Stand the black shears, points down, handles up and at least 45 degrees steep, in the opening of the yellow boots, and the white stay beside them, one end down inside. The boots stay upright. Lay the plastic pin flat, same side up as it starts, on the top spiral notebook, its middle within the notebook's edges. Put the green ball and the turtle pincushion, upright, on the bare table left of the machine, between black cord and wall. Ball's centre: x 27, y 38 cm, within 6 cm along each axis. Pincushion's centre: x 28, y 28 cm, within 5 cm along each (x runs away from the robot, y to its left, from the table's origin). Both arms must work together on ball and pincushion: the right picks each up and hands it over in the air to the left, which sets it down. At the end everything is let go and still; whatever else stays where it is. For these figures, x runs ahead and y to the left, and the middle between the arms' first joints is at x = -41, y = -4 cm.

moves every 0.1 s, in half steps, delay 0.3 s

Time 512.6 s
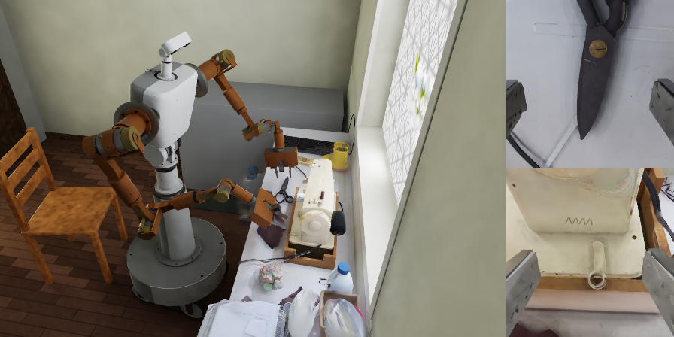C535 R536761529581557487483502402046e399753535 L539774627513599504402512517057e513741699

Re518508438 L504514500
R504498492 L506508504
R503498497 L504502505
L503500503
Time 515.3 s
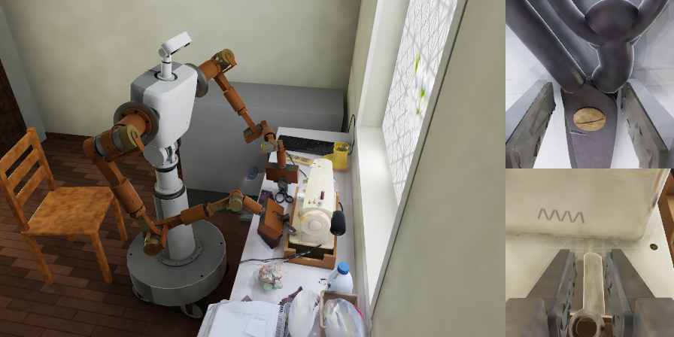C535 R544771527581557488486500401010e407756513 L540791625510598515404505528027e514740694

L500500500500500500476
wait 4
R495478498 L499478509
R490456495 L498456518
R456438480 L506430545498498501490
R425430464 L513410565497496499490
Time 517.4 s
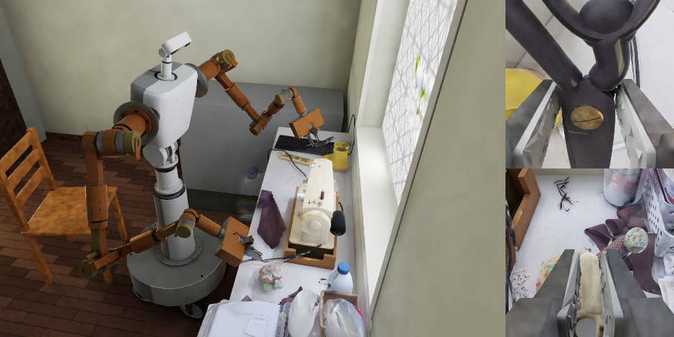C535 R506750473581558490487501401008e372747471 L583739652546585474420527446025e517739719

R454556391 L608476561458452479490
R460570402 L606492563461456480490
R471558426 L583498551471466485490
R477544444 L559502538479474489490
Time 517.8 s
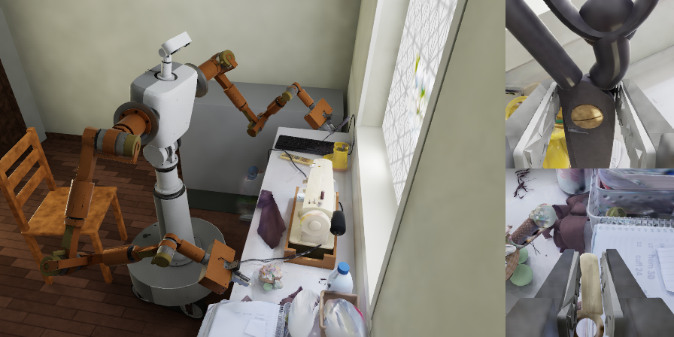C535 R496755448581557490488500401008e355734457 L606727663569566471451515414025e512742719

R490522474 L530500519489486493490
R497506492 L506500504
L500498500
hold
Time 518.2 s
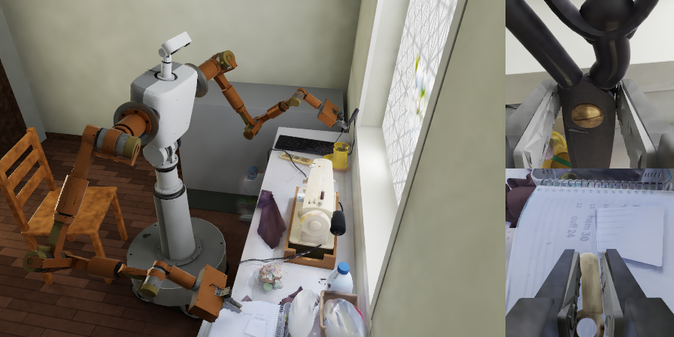C535 R490766434581558490488500401008e347727452 L621727672581553477473500404025e506746716

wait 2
R503512497500496500500 L503504501496502489490
R505526492499494498500 L503508503494502477490
R505528490502496499500 L500522506491500465490
R504526494502496499500 L499528509488500455490
R503518497 L496548506491500469490
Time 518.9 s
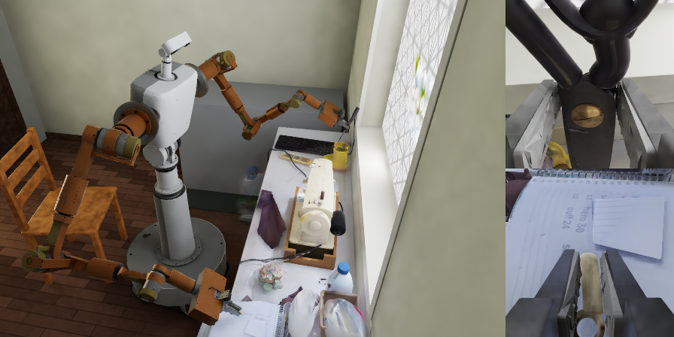C535 R490768433581558491489500401008e347726451 L623726672585547476473499404025e502748716

R500516500 L495564504496500482490
R500508500 L498566501499500492490
L498570501
R500500500500500500514 L498568501
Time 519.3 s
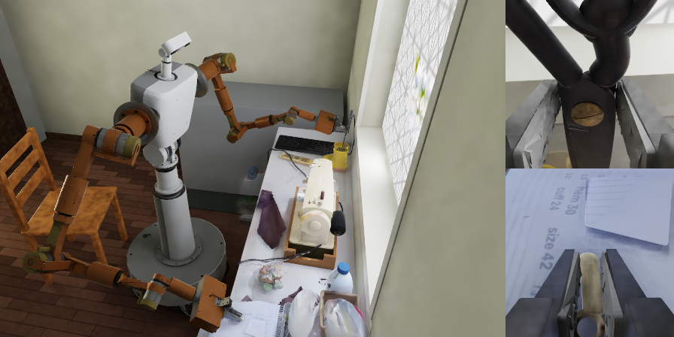C535 R491773432582557494492501400008e348726450 L623734673594523473473499404025e483754716

R500500500500500500514 L498566501
R500500500500500500505 L498558501
L498548501
L498536501e492500503
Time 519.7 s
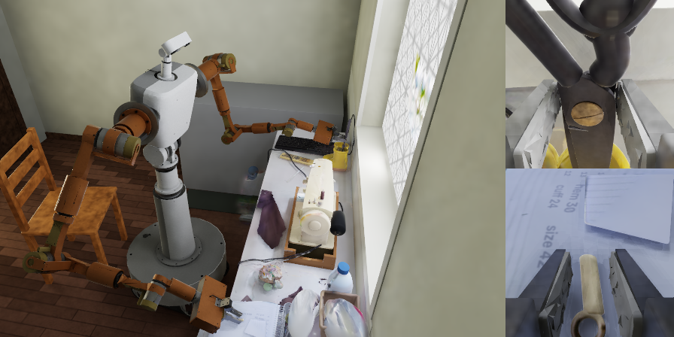C535 R491773432582557494492501400019e348726450 L623748674594521474473500404025e475756714

L500528500e496500506
L501516502
hold
L500500500498500501522
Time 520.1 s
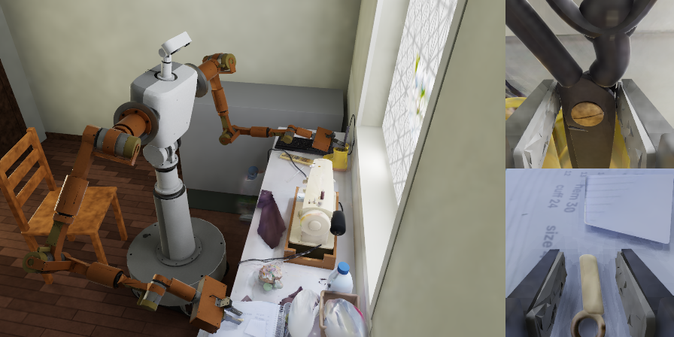C535 R491773432582557494492501400022e348726450 L622757674594521474474499404025e472757713

L500500500498500501522
L500500500500500500515
hold
hold
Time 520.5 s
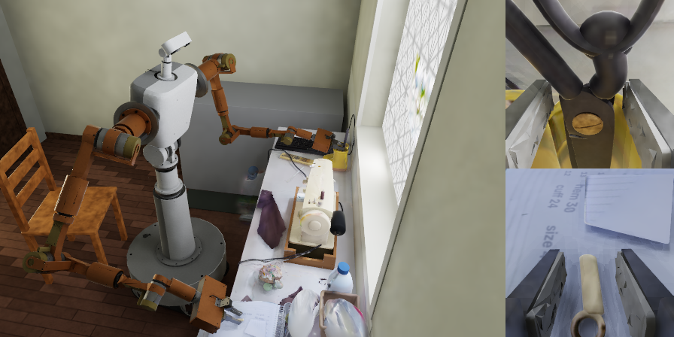C535 R491773432582557494492501400022e348726450 L622758674594521474473499404039e472757713

hold
hold
hold
hold
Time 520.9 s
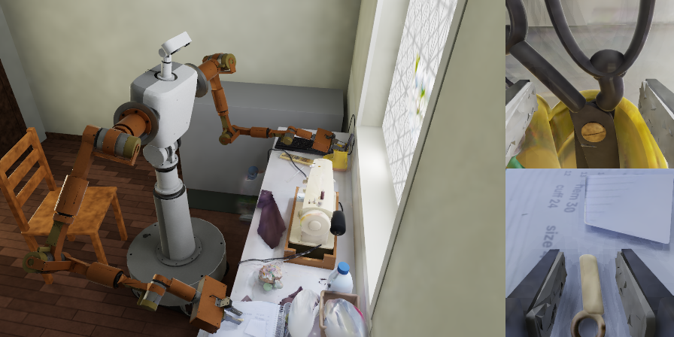C535 R491773432582557494492501400022e348726450 L622758674594521474474499404046e472757713

hold
R498476501503502501500 L477494506
R495454504503504501500 L454490513
R506458504518522502524 L430492513507510508480
R516470503534538505524 L414492508514518516480
R527478505540544504507 L423496499524532525492
R531484503543546506500 L435500486531542533500
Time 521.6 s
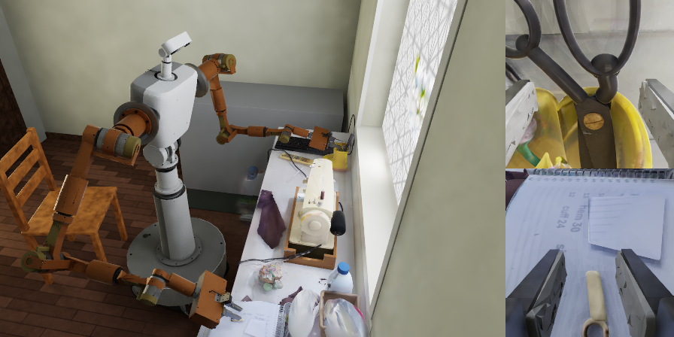C535 R491768432581558492487504401030e349727451 L616755675594521472472499404040e469756719

R530486506543548506500 L447498483536546534500
R532484505543548506500 L454500479536546534500
R532486505544548505500 L456498480536546534500
R532486505544548505500 L456496480535546532500e642374567
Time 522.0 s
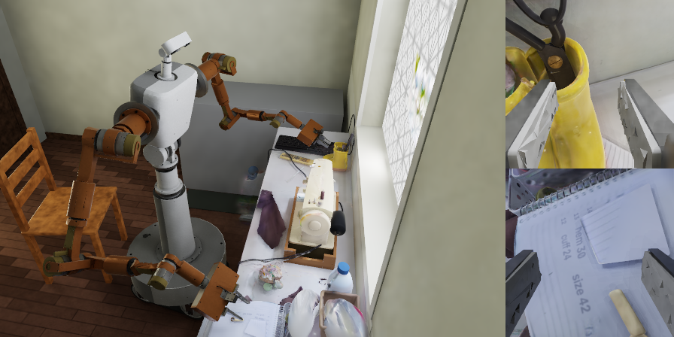C535 R495764432574565485455531416046e361738459 L600755673578545457448508415027e477744750

R532488505542548504500 L454496479534546530500
R532488505542548504500 L453496477536548527500
R530492506544548503500 L447498472537548525500
R531492508543550501500 L447498471535550521500
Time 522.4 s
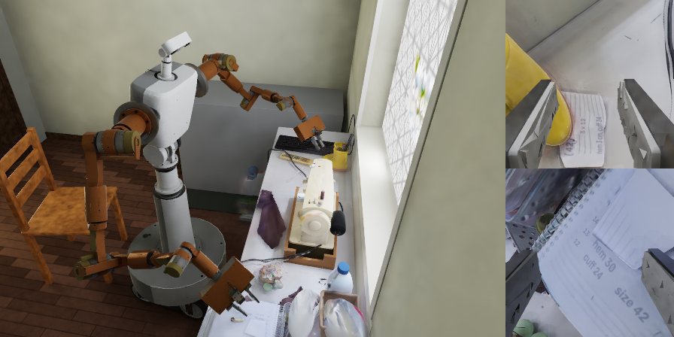C535 R501762433565574482429551452046e381746467 L589756668546574450420510440027e505721769

R531496508543550501500 L440500464535552515500
R530496506540550500500 L435502462535552508500
R530498506540550500500 L429506458535556502500
R529500509540550500500 L428510456533558496500
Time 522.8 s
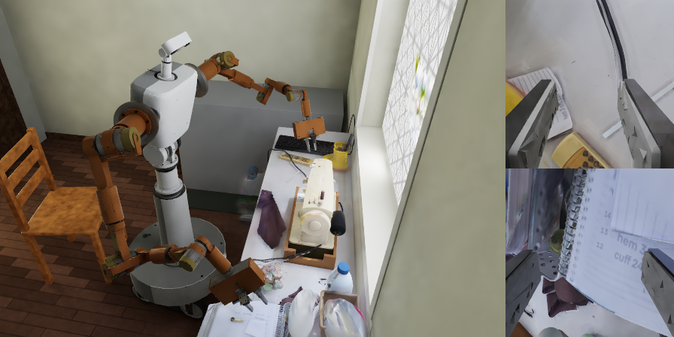C535 R506761434557581484418557499046e401748474 L577757663515591462403506477027e526708762

R528502507540552498500 L429518458532558495500
R528504507540552498500 L430526460532558495500
R527506509540552498500 L439534463528554494500e520522410
R527506509539552496500 L450540467526548495500e510526417
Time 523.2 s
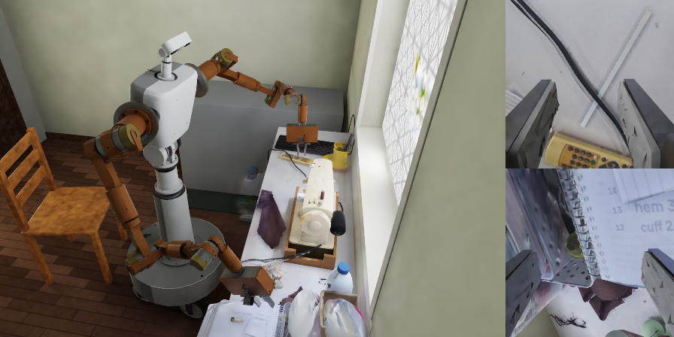C535 R512761435551585489427550547046e417748481 L562760655502599484402505519027e538706746

R527508509539552496500 L465538479518532498500
R526508507537552497500 L478530487512520498500
R526508507537554497500 L492524496506510500500
R526508507538554499500 L497520499
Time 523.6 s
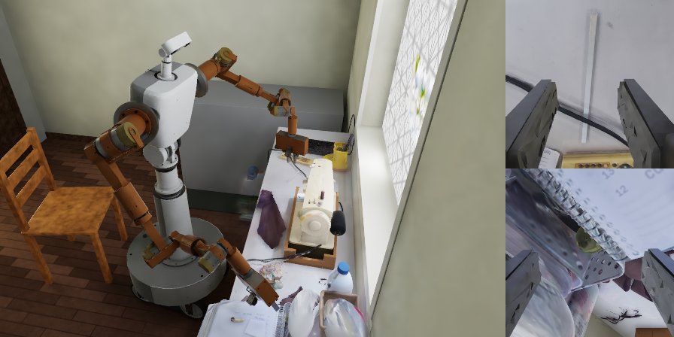C535 R517762436550587494455532583046e430745490 L550768649504600503416501555027e542710729

R526508507535548498500 L501510502
R524506508533544496500
R519510506524532495500
R516510503515520494500
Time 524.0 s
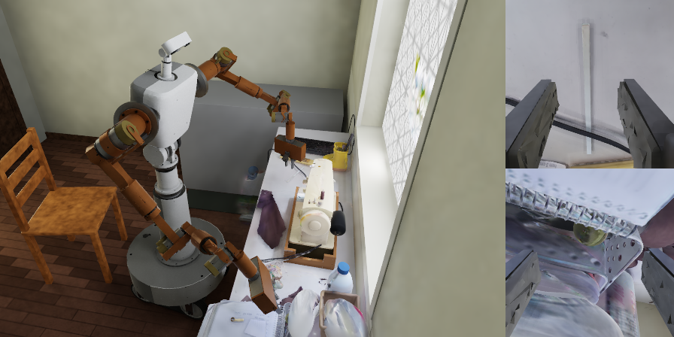C535 R522765437550587498493506600046e440741497 L548772647504600507420499560027e542711726

R513514500507510495500
R513516500502502495500
R506510500
hold
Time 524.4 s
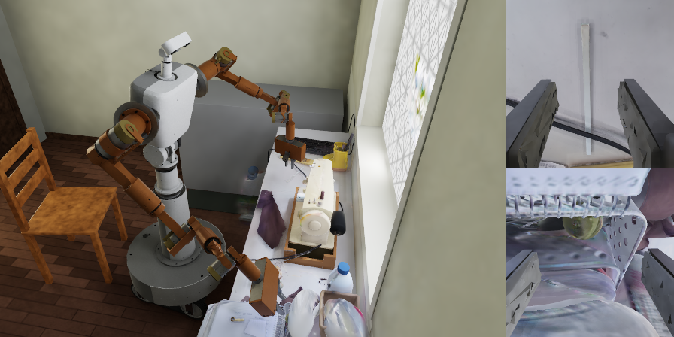C535 R526767438552585501514491599046e444739501 L548772647504600507420499560027e542711726

hold
hold
R510510498500500494500 L503520501
R519520499498498490500 L505538502
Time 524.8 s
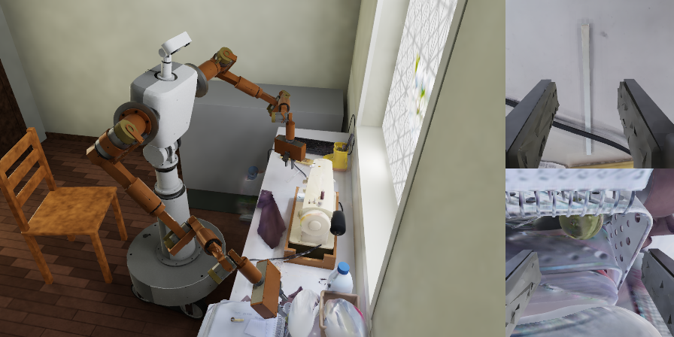C535 R527768438554584501514489598046e444739502 L548772647504600507420499560027e542712726

R521526499499498492500 L506558504
R520528497500500494500 L506570504
R516530496500500500500 L503564503
R513532500500500506500 L500554500
R508530499499500515500 L500538500
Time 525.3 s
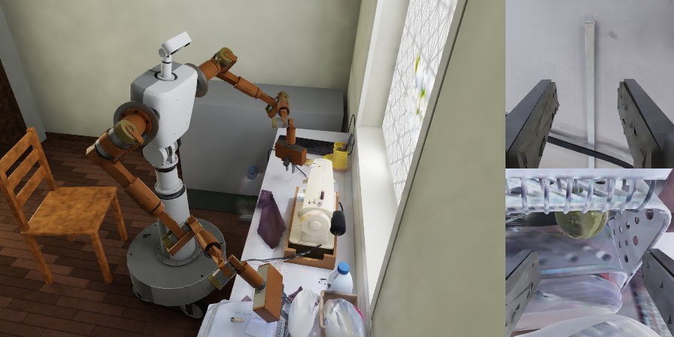C535 R531772437559581501513490599046e443740502 L550781648505600507420500560027e540714727

R504530499500500523500 L498524501
R499522498500500523500 L498516501
R497518499499500522500 L498514501
R499508498500500511500 L500508500
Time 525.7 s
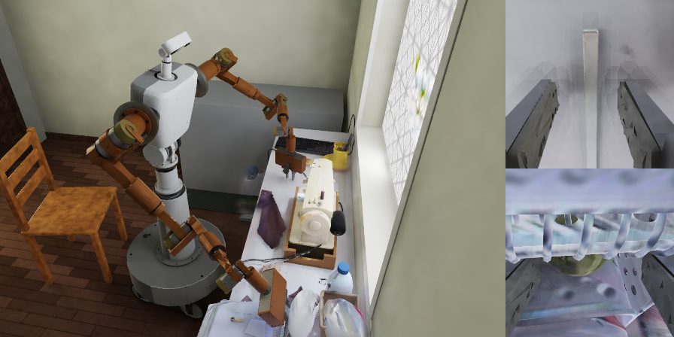C535 R533780438552585502513490599046e445739502 L550791648504600507420500560027e538717727

hold
R500500500500500500476
R500500500500500500476
R500500500500500500491
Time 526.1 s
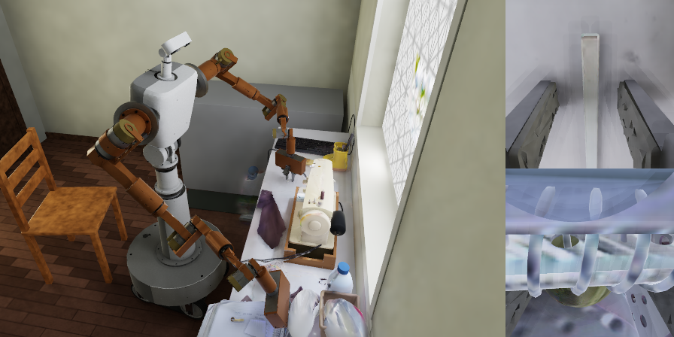C535 R533783438542591501514492599046e448736499 L550793648505600507420500560027e537718727

R500500500500500500493
R500500500500500500493
R500500500500500500493
hold
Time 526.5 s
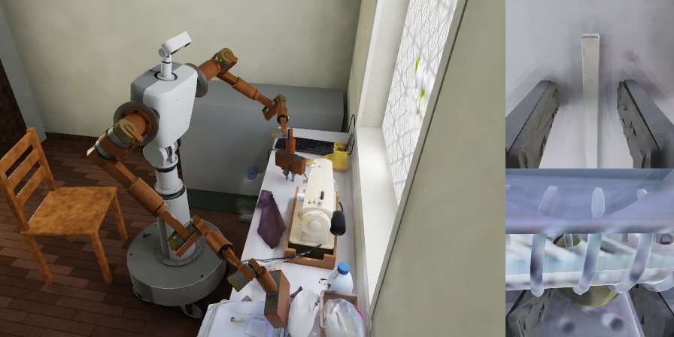C535 R533783438542591501514492599030e448736499 L550793648504600507420499560026e537718727

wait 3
R500486500498500490490 L500500500499500498480
R500474500496500482490 L500500500499500498480
R498466501495500476490 L498500501500500500495
R499462503496500472490 L501502502
R486456503495502474490
R477452506495500476490
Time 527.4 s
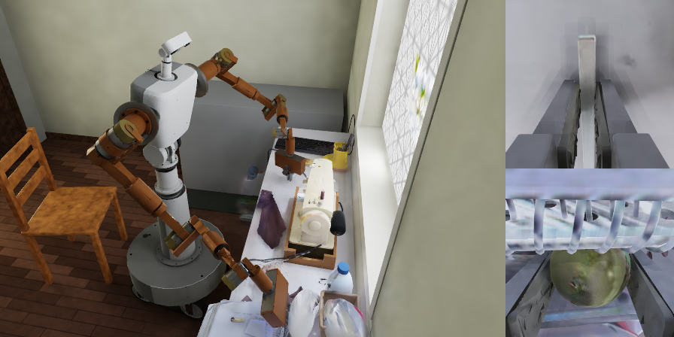C535 R533778437550586499514493599030e446738501 L550793648505600507420500560006e537718727

R457444527496490478490 L497496497500486500506
R438438546497484480490 L493494494500474500500
R432440576494476479490e427536527 L489496487500458500500
R434446599494468479490e416538527 L487498483500444500500
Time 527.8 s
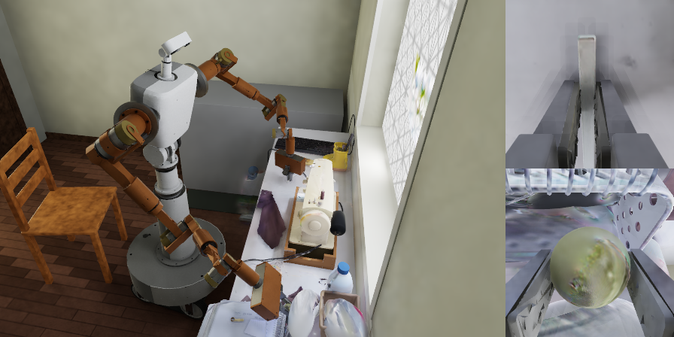C535 R530768438566575497511494599030e438743507 L550793648505600507419500559006e537718727

R449464617495466481490 L485474482500438500500
R464476628494466479490 L485450482500436500500
R473486636494466479490 L508418505483450500500
R476488637495466481490e410520544 L532392529466464500500e486490588
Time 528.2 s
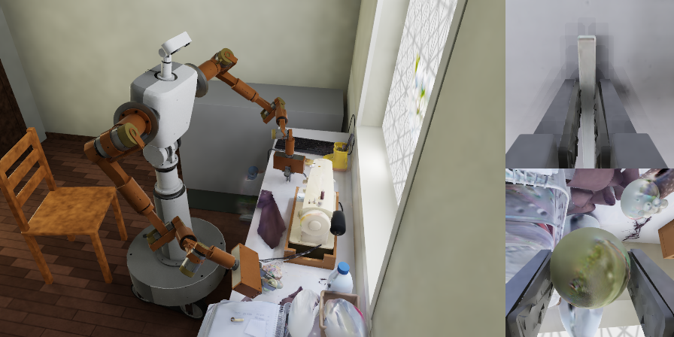C535 R517755455577564508491498600030e424749514 L547791646502600509404500527006e535721724

R478488638495466481490e403518531 L557392558454474496500e467482638
R477492634495468481490 L563402566447482494500
R485494633495468481490 L568404575445480490500
R495494638494466479490e430504524 L567404573446478488500
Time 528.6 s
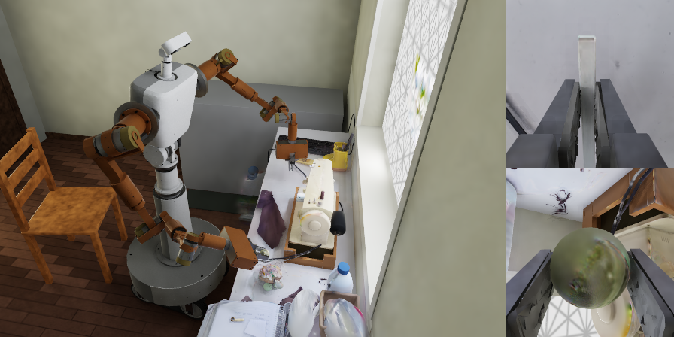C535 R512751484581552527466506594030e410752525 L551773648501600491400501493005e532721734

R504498637494466479490e432506506 L566406574447472483500
R505504637493466481490 L565406572448466481500
R515504635495468481490 L562412571452460479500
R522504637497468480490e483504494 L561416567451456477500e377542537
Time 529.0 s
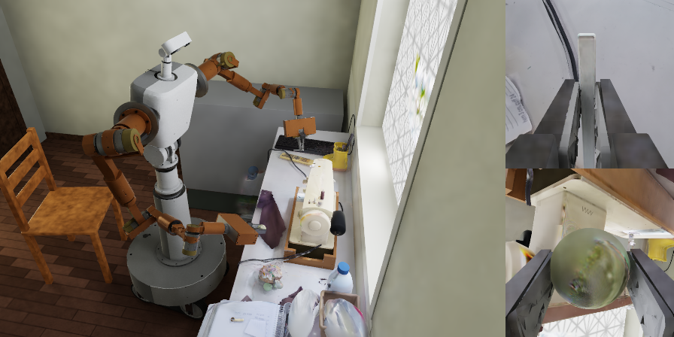C535 R510749513580541545445517582030e396753533 L566752661514587453403503477005e517716764

R524504636495468481490e488508473 L563424562453454477500e381566501
R524506630492466479490 L568430558455454476500
R524506634494466479490 L583444553456454473500
R526504633494468479490e533504479 L595456550456454473500
